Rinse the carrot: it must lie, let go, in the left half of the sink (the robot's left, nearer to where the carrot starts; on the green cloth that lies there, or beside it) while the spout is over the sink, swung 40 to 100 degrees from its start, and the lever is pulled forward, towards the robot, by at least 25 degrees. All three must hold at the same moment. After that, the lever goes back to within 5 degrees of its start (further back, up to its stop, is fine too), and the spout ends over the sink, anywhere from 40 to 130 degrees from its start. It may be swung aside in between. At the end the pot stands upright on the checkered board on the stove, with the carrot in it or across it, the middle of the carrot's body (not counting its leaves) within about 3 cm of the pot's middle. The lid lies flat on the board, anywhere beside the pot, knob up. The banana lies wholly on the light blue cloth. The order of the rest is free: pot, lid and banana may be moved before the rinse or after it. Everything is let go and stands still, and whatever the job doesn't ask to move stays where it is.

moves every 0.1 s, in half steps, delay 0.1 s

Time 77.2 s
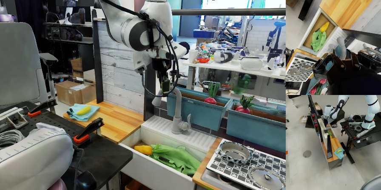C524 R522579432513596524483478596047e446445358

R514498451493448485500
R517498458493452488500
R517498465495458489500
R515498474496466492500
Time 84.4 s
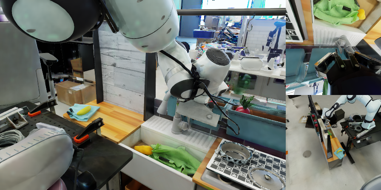C524 R549603426499584554407479530018e469488333

R498498499500500500482
R499500497500500500487
R499500497500500500487
R499500497500500500487
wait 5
R499498497
hold
R499500497
R496498495507500493490
R494498491516500487490
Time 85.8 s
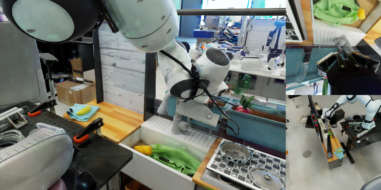C524 R549603427499584555407479530013e469489331

R492498487527500478490
R487500484538500470490
R485500483543498466490
R485502483544498465490
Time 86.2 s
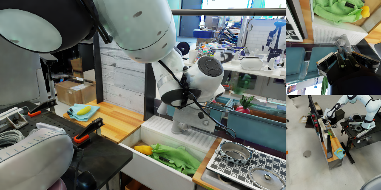C524 R547603425509575566405486528013e468493322

R490502486534498475490
R491504489533498474490
R491504489533498474490
R492504490529498476490
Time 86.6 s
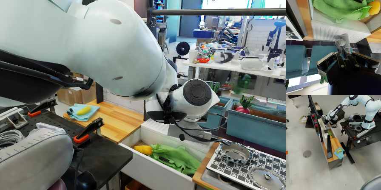C524 R546603423517561577404494527013e465505309

R492504490529498476490e460594441
R494504491527498478490e460586453
R496504495519498484490
R498502496512498489490
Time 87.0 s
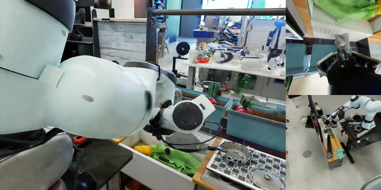C524 R545604422522550584403499526013e461514302

R500500500506500495490
hold
hold
hold
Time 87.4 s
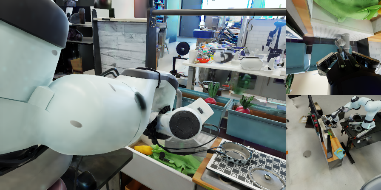C524 R544604422523547585403501526013e459518300

hold
R504498505491498506490
R506496509480498515490
R511494512467498526490
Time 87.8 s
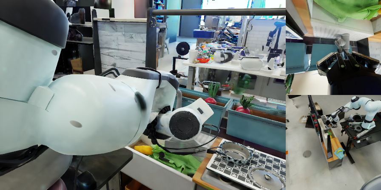C524 R544604422523547585403500526013e460515302

R513494516456498533490
R515494520448498537490
R515494520444496539490
R515496520443496541490e532350670
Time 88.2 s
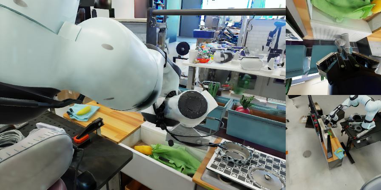C524 R546603423517560578404492527013e465503310

R516498519445496538490e515384666
R513500513456496528490
R511502512460498526490
R509502511462500527490
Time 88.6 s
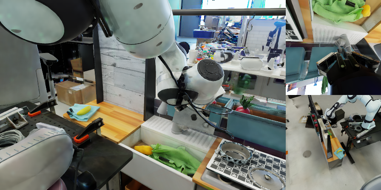C524 R548603426504579561406482528013e468487330

R509502508465500527490
R509504508466500525490
R504502505473500518490
R502502501482500512490
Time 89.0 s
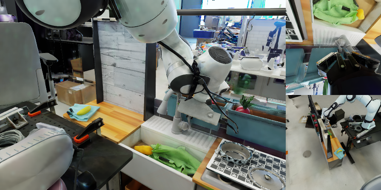C524 R549603427495586551408476531013e468486340

R500502500487502508490
R499502497491502506490
R499500497491502506518
R499500497491502506518
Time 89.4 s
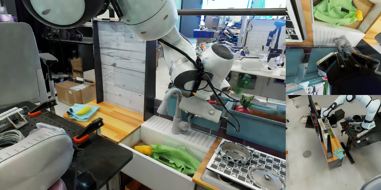C524 R549603428494587549408476531013e467486343

R499500497492502504518
R501498498494502501508
hold
hold
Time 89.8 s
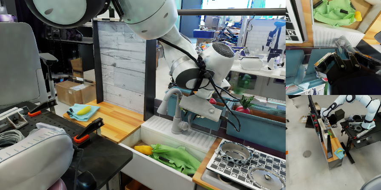C524 R549603428492588547409475533031e467486344

hold
hold
hold
hold
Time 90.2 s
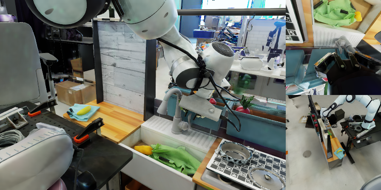C524 R549603427493588546409475533030e467486344

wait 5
R500478490
R502458479
R497428454
R490404433499502502500
R472404413493518500500
R456410402488532499500
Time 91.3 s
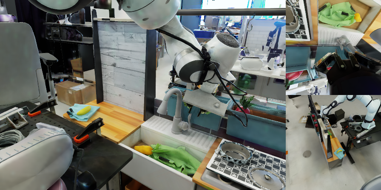C524 R552595422495589545409477535030e466479341

R440428400485540497500
R430444404485542494500
R433458418486536495500
R428464421485538494500
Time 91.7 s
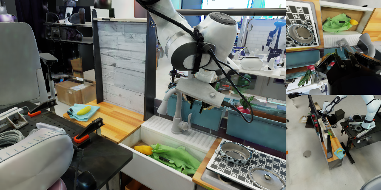C524 R549586409503592539416481551030e462462335

R423464425486542493500
R436470441488536492500
R434472455489540495500
R434476465489546498500
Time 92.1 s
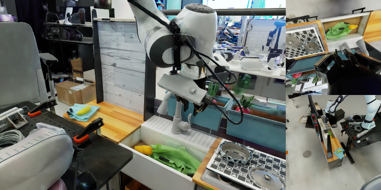C524 R541583398512594531426487566030e455449336

R433480474490552500500
R430482481490554500500
R429484487492554502500
R426486491492556502500
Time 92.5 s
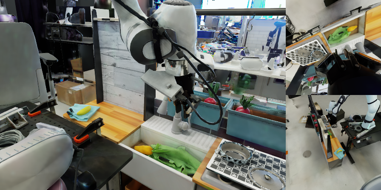C524 R531582393517596520448491585030e447441344

R424490494492556502500
R422492497493556503500
R422496505494556501500
R422498507494554501500
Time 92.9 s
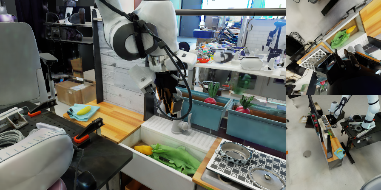C524 R522582391518598511470495595030e440436353

R426502512494554501500
R428504516494554501500
R429508522496554502500
R426512527498554503500
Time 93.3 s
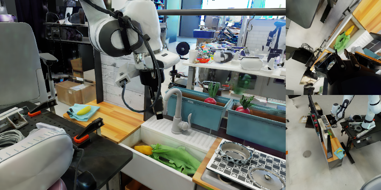C524 R511583392519598501501499600030e431434364

R423516535501554506500
R420520539504554508500
R423524549506554509507
R427528554506554509507
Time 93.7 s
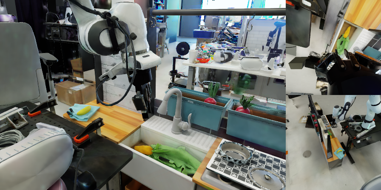C524 R501585397516599497529498596032e425434371

R436534558506554509508
R445540562506554509500
R459548559506552509505
R472554558504552508500
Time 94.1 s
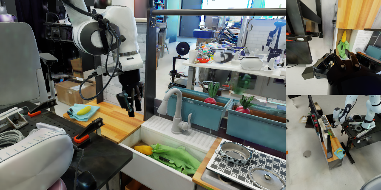C524 R492587404511599497552496585040e421434375

R493570563504538505508
R510584567502522504506
R519598571501510503500
R519584557
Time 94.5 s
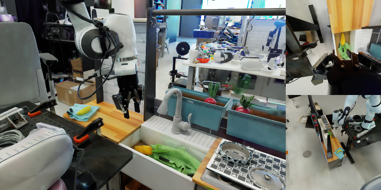C524 R490593411509600497567496574049e422439381

R528590551501502503505
R536592547501502503505
R545600548
R536584539
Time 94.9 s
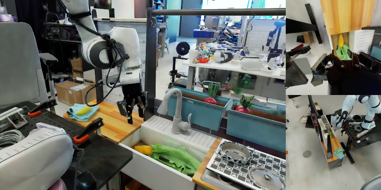C524 R495604416510599496568496573054e426450387

R531594536
R523598533504500505500
R515590532504500505500
R511588527504500505500
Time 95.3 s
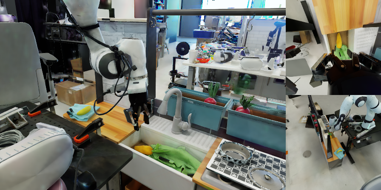C524 R500614419510599496568497573054e430459390

R506584523504500505500
R504578522505498503500
R501570520505498503500
R501560520
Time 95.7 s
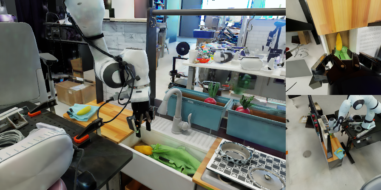C524 R501621419509599495568498573054e433466392

R499554519
R499548519
R498548518506498502500
R498546518506498502500
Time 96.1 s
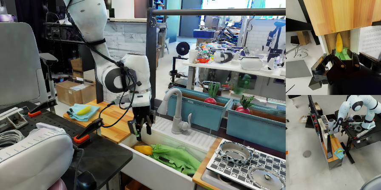C524 R502625419508600495568498573054e435470393

R496546517
R497544515
R496538517
R496532517506498499500
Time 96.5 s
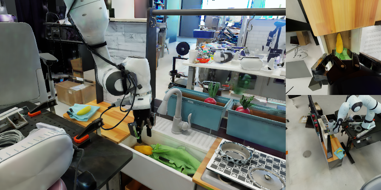C524 R502628419508600495568498573054e436472393

R496528517506498499500
R494526515506498499500
R494526515506498502500
R494524513
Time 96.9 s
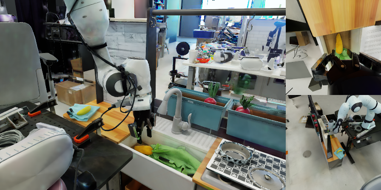C524 R501629421508600496569498573054e436474393

R498518506
R503510502
hold
R502496501
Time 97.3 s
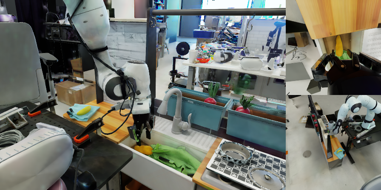C524 R501632421507600497568497573054e437476393

R499494502
R496494499
R496496499
R496496499
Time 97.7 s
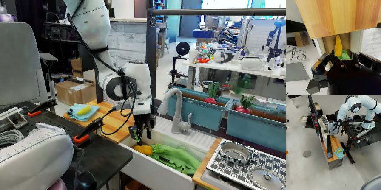C524 R502632422508600498568496573054e438477393

R497496498
R497496498
R497496498
R497496498
R497516498
R498538499
R501556498
R504570501
R511572502
R515570503
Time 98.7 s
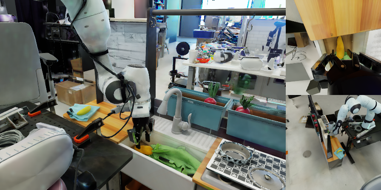C524 R500638421506600497568498574054e438480393

R515554506
R515536506
R514524507
R512516508
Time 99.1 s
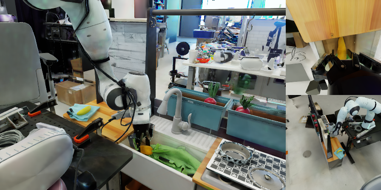C524 R501643421506600497568498574054e439485393

R512514508502500497460
R508514506502500497460
R508514503501500496460
R504512501499500497460
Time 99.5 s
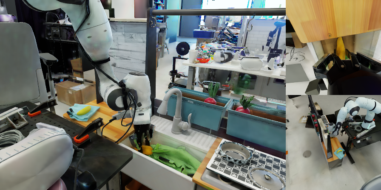C524 R502644421507600497568497574031e439486393

R503504499499500497469
R502498501500500500474
R500476500500500500474
R497456501500500500474
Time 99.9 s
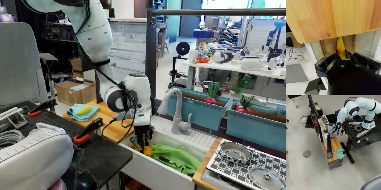C524 R502644422508600498567497574026e439487393

R493420500
R488386499
R480360494
R472346488
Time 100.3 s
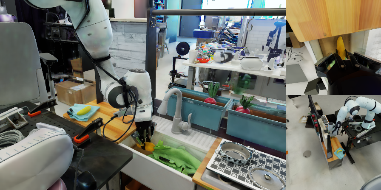C524 R505636424510600500568493573026e438481393

R464362482494500505490
R457382478493500507490
R458418473493500507490
R462446471493500507490
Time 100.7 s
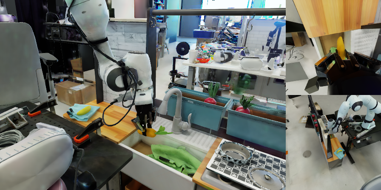C524 R504621426511599500567492574026e435469392

R464466471493500507490
R469476474493500507490
R473476479494500505490
R476476481494500505490
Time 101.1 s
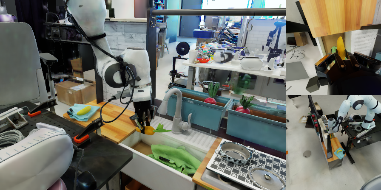C524 R503620424510600500567494574026e434466392

R479476485495500504490
R484480491
R491486496
R497496498
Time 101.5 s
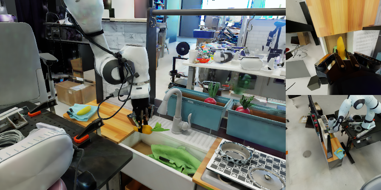C524 R500617422508600497567496574026e432463392

hold
R503506499
R503506502
R505506503
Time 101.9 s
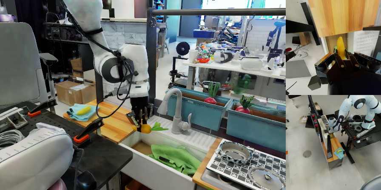C524 R499616422508600497567497574026e431462392

R505506503
R505506503
R505506503
R505506503
